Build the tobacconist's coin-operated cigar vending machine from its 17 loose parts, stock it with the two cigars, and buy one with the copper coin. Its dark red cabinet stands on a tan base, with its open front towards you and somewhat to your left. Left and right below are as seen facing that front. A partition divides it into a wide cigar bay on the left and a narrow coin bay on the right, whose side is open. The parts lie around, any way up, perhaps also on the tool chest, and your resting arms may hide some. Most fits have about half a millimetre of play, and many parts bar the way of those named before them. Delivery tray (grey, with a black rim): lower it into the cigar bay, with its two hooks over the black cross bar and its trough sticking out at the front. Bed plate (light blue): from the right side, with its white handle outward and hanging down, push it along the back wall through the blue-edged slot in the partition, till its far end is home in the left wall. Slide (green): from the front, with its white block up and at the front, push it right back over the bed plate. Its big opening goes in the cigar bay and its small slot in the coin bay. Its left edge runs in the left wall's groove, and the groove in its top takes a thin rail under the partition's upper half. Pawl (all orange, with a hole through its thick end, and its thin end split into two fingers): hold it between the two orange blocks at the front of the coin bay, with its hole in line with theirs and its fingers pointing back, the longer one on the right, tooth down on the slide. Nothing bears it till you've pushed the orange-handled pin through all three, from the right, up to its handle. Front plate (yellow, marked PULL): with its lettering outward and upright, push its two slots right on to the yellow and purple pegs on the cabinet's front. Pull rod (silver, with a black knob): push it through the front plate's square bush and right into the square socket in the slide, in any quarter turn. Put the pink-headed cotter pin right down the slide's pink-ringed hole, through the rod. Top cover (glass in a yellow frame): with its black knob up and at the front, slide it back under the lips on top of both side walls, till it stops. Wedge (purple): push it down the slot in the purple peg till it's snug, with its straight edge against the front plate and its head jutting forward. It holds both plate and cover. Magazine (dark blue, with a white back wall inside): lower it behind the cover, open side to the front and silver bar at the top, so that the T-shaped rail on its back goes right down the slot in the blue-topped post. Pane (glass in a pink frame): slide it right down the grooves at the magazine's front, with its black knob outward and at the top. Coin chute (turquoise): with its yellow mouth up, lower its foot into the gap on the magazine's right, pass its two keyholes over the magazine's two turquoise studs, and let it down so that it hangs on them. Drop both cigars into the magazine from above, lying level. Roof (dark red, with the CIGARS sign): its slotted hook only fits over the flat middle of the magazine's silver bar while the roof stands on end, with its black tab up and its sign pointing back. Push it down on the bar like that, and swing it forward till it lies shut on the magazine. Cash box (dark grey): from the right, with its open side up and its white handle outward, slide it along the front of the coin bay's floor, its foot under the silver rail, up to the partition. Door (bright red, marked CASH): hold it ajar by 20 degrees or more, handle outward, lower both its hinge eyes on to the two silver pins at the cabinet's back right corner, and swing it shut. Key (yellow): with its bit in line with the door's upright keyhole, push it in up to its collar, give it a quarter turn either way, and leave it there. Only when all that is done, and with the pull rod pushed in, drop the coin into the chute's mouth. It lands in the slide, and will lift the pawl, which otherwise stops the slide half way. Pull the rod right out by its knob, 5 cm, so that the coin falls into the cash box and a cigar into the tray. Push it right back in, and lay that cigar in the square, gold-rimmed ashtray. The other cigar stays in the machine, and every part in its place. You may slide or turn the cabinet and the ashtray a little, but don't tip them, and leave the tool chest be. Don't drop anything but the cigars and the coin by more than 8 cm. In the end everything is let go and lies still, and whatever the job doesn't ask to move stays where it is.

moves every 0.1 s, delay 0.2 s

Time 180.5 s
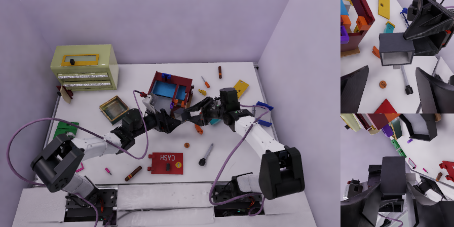C560 R525694363424552540525579444038 L515696360583515554550438440076

R501502500 L509491505504503497500
L508496504503503498500
L506498503502502499500
L505499503
L505499502
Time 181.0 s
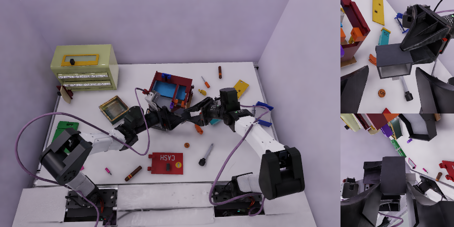C560 R525694363424552539525579443038 L519694363585509552546439435076

L505498502
L504498501
L502499500
L501499499
L502498499
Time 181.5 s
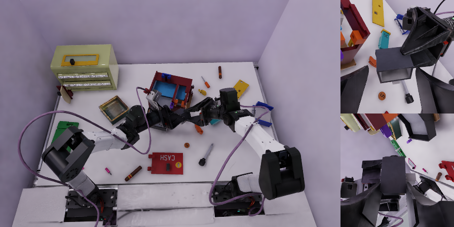C560 R525694363425552540525578443038 L519694364585508552546439435076

L502499499
L502499499
hold
hold
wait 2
L500500499500501500460
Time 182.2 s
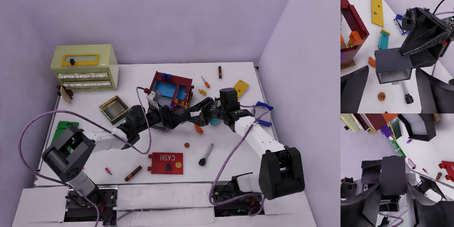C560 R525694363425553540525578443038 L520694364585508551545439435076

L500500500500501500460
L499500500500500500460
L499501501500499501460
L499501501500499501460
L499501501500499501460
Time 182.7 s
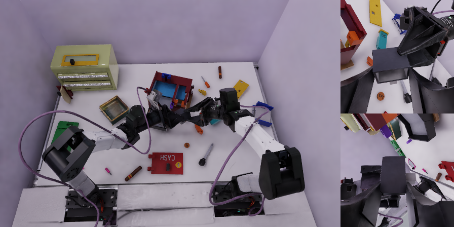C560 R525694363425553540525578443038 L520694364586507550544439434054

L499501501
L499501501
L499501501
L499501501
hold
R500500499500500500514
R499500499500500500514
R500500499500500500514
R500500500
L500497501
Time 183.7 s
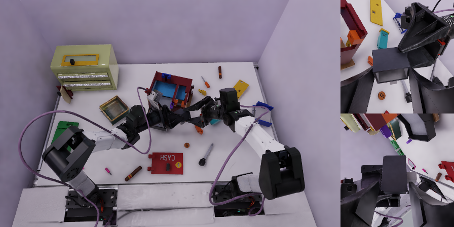C560 R525694363425553540525578443050 L520695364586509550545440434054

L500496501
L500496501
R510493495 L500496500
R520486491 L500496500
R528480485 L500496500
R531476482 L500496500
R519481485 L500496500
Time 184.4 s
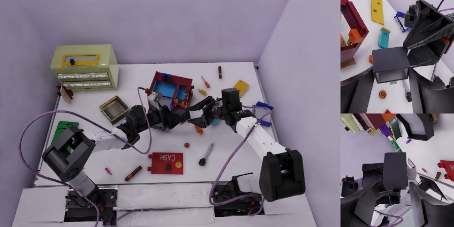C560 R529693362426553541524578443051 L520695364586510550545440434054

R508485489500497501500 L500496500
R500489494500496501500 L500496500
R499490497501497501500 L500497500
R499489499501498501500 L500498500
R499488501502498501500
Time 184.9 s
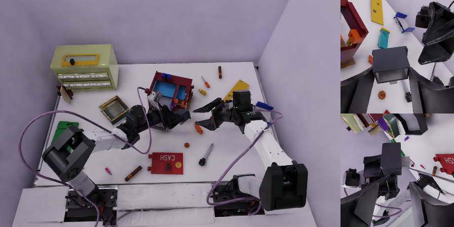C560 R535690358426554540524577441051 L520695364586509550545439434054

R499489502502498501500
R499493502
R500498501
hold
R501502501
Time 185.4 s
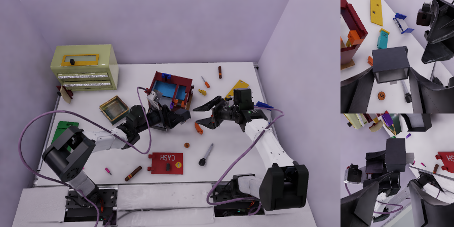C560 R535687358425553540525579443051 L520694364586508550544439434054

R500502501
R500502501
hold
hold
hold
hold
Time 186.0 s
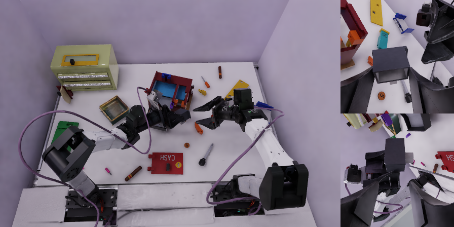C560 R535687358425553539525578443051 L520694364586508550544439434054

hold
R500499499506498497487 L491507501498498501490
R500498497511495494487 L483514503495496503490
R500497496517492491490 L475519502493494504490
R499494495521490489500 L469524502490492505490
R500493495524489487500 L467526501489492506490
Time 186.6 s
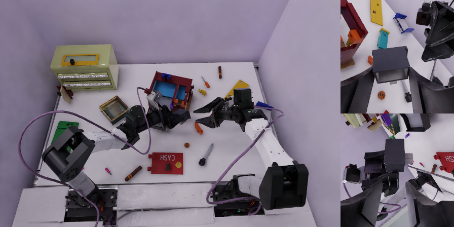C560 R535688357425553539529580447038 L519695364585509551545439435054

R499492494525488486500 L469528500488492506490
R498493494526488486500 L468529497486492506490
R498495494525488485500 L466531495484492507490
R499497495525488485500 L462530494483491506490
R500498496525488484500 L460528494482490506490
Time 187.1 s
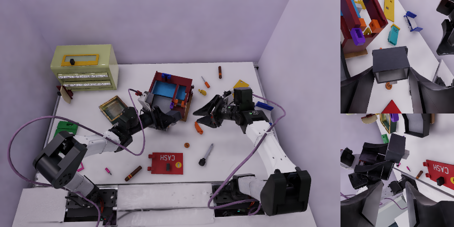C560 R535686356426552542543586471038 L509699364581516557552436444054

R501498497526488484500 L460526493482490505490
R501498497526488483500 L462524492481490504490
R502498498526488483500 L466523491481491504490
R503498498526489483500 L469523490480491503490
R504498499526489483500 L473522489479491503490
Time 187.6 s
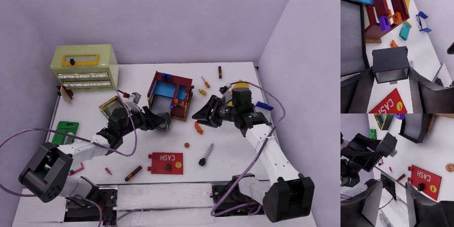C560 R534685353427552545560580505038 L496700363573526563559430460054

R505498499526489483500 L474522488478490502490
R506498499526489483500 L476521488476490501490
R507499500526489483500 L477519489475489500490
R508498500525489483500 L480516490474488499490
R508498500525489483500 L483510491473487498490
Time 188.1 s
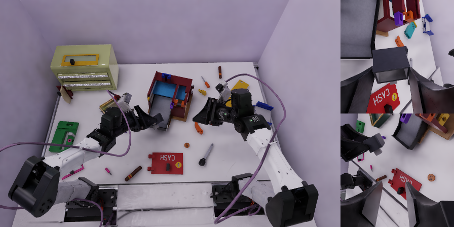C560 R535684352429551549569564534038 L488701360567536565561423479054

R507499500525489483500 L488503493473486497490
R506498500525489483500 L491501494472486496490
R505498500525489484500 L494503495470485496490
R504499500525489484500 L496507495469485496490
R503500500525489485500 L499510495468485497490
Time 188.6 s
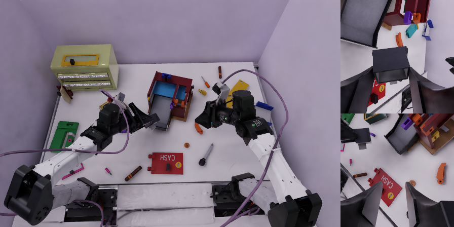C560 R537682352430548553571538559038 L486697359561548563557418507054

R501501500525488485500 L502515495467485497490
R499502500524488486500 L504520495465485498490
R496502500524488487500 L506522494465486498490
R493502500525488487500 L507521494465486498490
R490502499525488487500 L506520494466486498490
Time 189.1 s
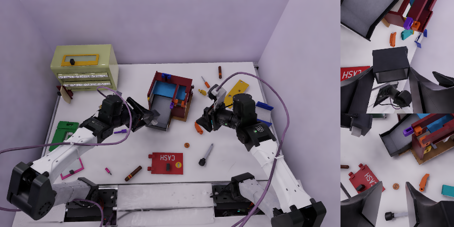C560 R537680351428544554563510577038 L487694360555561557546421540054

R487501502526489487500 L505519494466486499490
R485499506527490488500 L505519493466486499490
R483502508524491489500 L506520492465486498490
R482504509521493490500 L507521491465486498490
R482506509516494492500 L511519492469488498490
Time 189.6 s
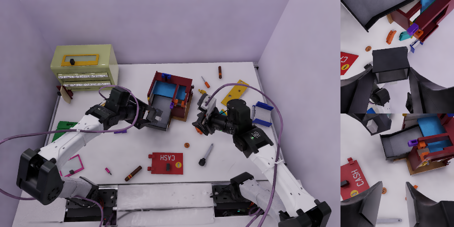C560 R531680349424540551548480586038 L490694363549573547533435568054

R483508509513495493500 L514516496473491498490
R484511510509496493500 L511514494480495498490
R485513509508497493500 L507514491484497499490
R485511508507497494500 L502516487487499501490
R486509508507497495500 L501515487489500502490
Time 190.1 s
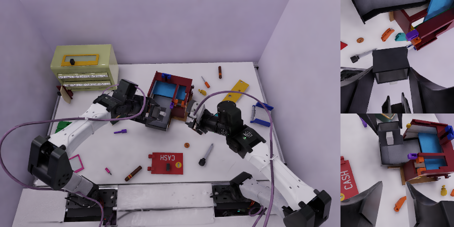C560 R524682350422540548536466587038 L494695365548579537521448583054

R485507508507497496500 L501515488490501502490
R484506508507497497500 L501514489491502502490
R482506508506497497500 L501513490492502502490
R483504508506498498500 L500510493494502501490
R486501507506498498500 L500505495497501500490
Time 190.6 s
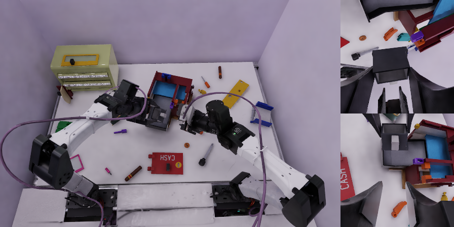C560 R518687352422545544527462588038 L494697363547582532521454587054

R488498506506499499500
R490496506505499500500
R490496506505500500500
R490496505504500500500
R489496504504500500500
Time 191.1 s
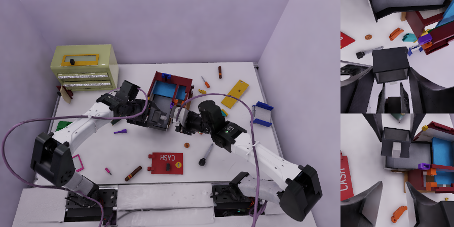C560 R515691352422548541522461589038 L494699362547583529522457588054

R490494504504500501500
R493492505504500501500
R495491506505501502500
R495490506505501502500
R496491505504501502500
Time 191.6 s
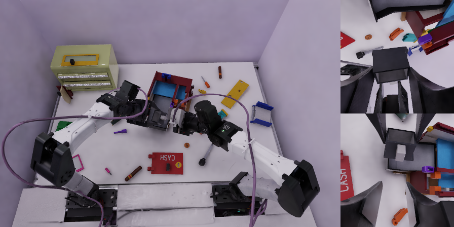C560 R513693352422550539520461590038 L494699362547583529522458588054

R496491504504501502500
R497492504504501502500
R497493503503501501500
R499496502
R500498501
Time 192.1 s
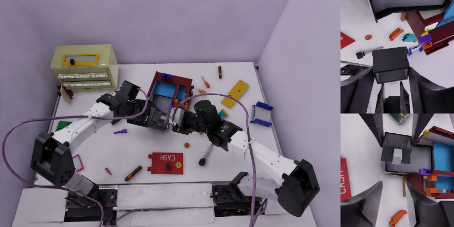C560 R511691353422547541521458588038 L494699362547583529522457588054

hold
hold
hold
hold
hold
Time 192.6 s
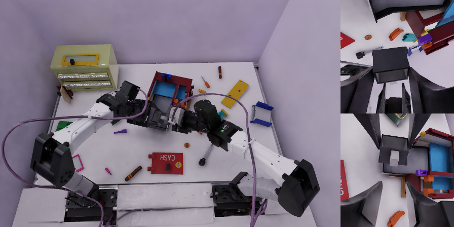C560 R511690354422547542522457588038 L494699362548583529522457588054

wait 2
R497503502495502502500
R493505505490503504500
R489506507486505505500
R487506508484506507500
R486505505487504506500
R487504504491502506500
